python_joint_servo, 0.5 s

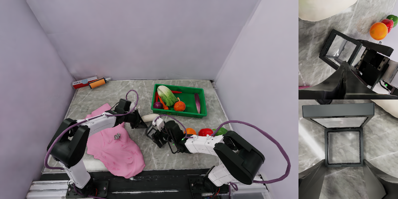R joints 39 91 30 21 -9 -6, 265 -62 21, 50 60 -62, 77 -64 0, 68. L joints -28 105 61 -9 35 -50, 309 10 81, 18 -74 -64, 9 -64 76, 0. Camera -73 5 823, 62 -3 -79, -4 -100 1
right.servo_j([0.689, 1.584, 0.521, 0.370, -0.150, -0.108])
right.gripper.move(0.068)
left.servo_j([-0.489, 1.835, 1.070, -0.150, 0.615, -0.880])
left.gripper.move(0.000)

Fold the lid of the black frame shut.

right.gripper.move(0.067)
left.servo_j([-0.611, 1.882, 0.987, 0.055, 0.532, -1.004])
